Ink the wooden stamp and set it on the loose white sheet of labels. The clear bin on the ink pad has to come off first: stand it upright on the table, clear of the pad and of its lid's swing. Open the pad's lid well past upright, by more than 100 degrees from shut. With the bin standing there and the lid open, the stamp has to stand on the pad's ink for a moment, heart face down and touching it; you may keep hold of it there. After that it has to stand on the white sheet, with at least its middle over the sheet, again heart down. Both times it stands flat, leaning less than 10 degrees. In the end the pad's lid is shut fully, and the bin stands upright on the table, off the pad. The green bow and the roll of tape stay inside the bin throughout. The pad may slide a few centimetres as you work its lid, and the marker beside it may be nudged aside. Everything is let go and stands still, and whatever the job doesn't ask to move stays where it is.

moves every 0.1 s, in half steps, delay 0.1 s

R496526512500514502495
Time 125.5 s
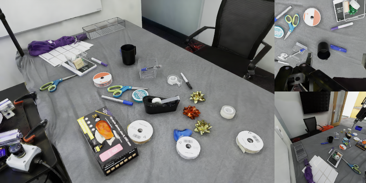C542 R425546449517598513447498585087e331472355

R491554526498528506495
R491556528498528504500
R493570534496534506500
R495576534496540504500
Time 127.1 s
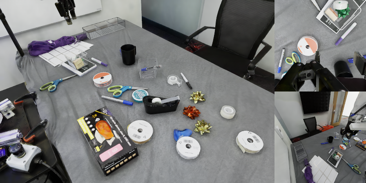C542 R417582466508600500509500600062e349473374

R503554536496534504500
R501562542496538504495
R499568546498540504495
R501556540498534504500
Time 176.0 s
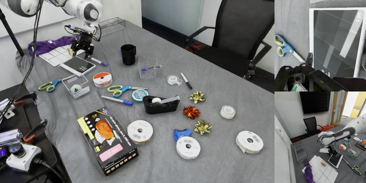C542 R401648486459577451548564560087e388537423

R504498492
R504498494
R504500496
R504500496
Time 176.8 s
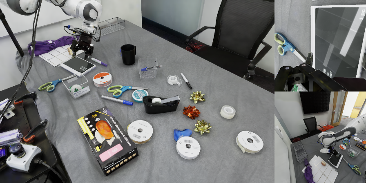C542 R402648484460577450548564560087e388535422

hold
hold
hold
hold
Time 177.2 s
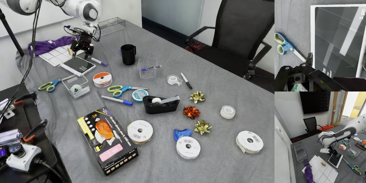C542 R402648485460577450548564560087e388535422

hold
hold
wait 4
R492480490496500504500
R484458482492500508500
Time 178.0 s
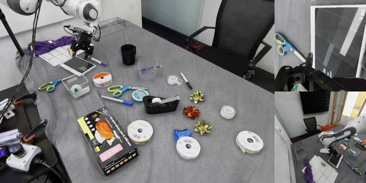C542 R402647485460577450548564560087e389535422

R486458482492500508500
R488464484492500506500
R490474488494500504500
R490484492
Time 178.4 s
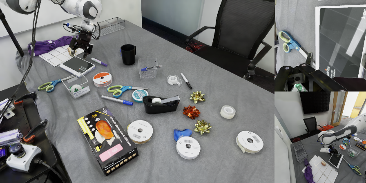C542 R401644483459575448547566559087e389534422

R492488494
R492490494
R494490496
R494492500
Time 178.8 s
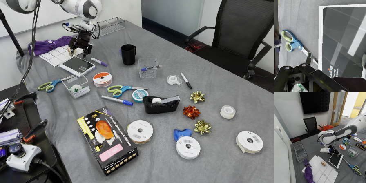C542 R400643482459574447546567558087e388534422

R496494502
R498498502
hold
hold
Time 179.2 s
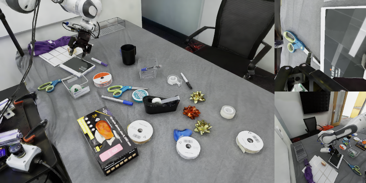C542 R400642482458574447546568558087e388533422

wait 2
R514502516504498496500
R527502533508498494500
R525502535508498494500
R527514535508498494500
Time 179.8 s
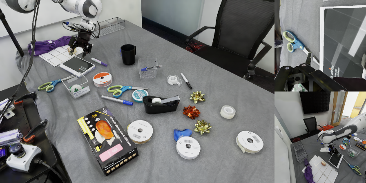C542 R401641483459575448547567558087e388533422

R525528533508496496500
R516542520506496498500
R510548512506496498500
R506546508506496500500
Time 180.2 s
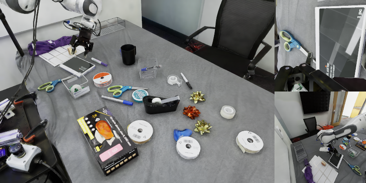C542 R402642485460576449548565559087e387534423

R504538504506496500500
R502530500506496500500
R498524496506496500500
R500520496506496500500
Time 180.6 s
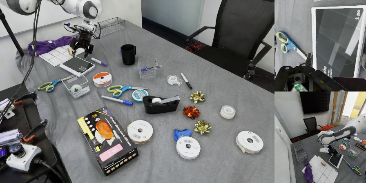C542 R402645485460576449548565559087e387536423

R498516492506496500500
R498510490506496500500
R500506490504496500500
R502504492
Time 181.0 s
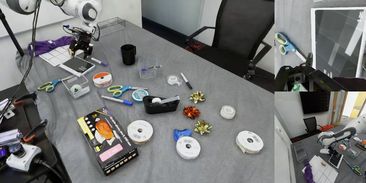C542 R400647484460576449548565559087e387535423

R506504496506498498500
R506504498506498498500
R506504498
R506504498
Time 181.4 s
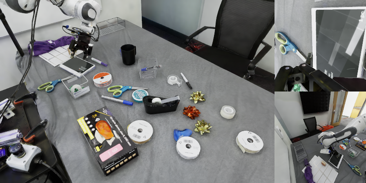C542 R400647483461577449548564560087e388534423

R506504498
R504502500
hold
hold
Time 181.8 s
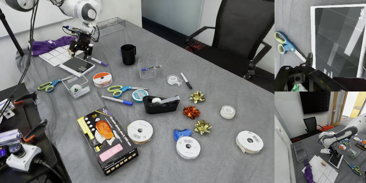C542 R401647483461577450548563560087e388532422

hold
hold
hold
hold
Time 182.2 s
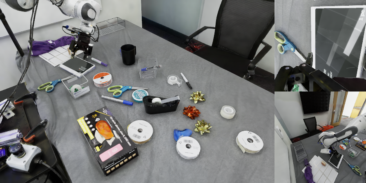C542 R400647483462578450548563561087e388532422

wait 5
R494480494496500504500
R490458488492500506500
R490460486492500506500
R494464490494500506500
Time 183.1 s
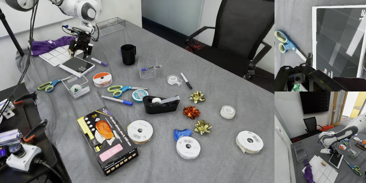C542 R400646483461577449547564561087e388532422

R494474494496502504500
R494482494496502504500
R494486494496502504500
R494486494496502504500
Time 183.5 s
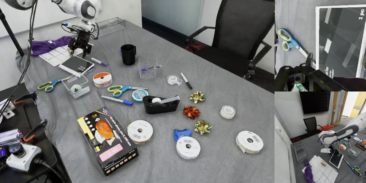C542 R400644482461576448547565560087e388531421

R494488498
R496490500
R496494504
R498498504
